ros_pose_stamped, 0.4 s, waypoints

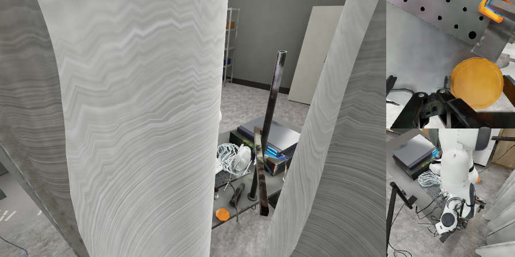R 167 -218 38, -5 14 -99, 89 46 2, 67. Camera 391 693 805, -41 -75 -52, -88 48 0
pose: {position: {x: 0.1668, y: -0.2181, z: 0.0378}, orientation: {x: -0.519, y: -0.852, z: -0.045, w: 0.059}}
gripper: {position: 0.0672}

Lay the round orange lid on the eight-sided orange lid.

pose: {position: {x: 0.1867, y: -0.2272, z: 0.0935}, orientation: {x: -0.415, y: -0.908, z: -0.025, w: 0.055}}
gripper: {position: 0.0273}
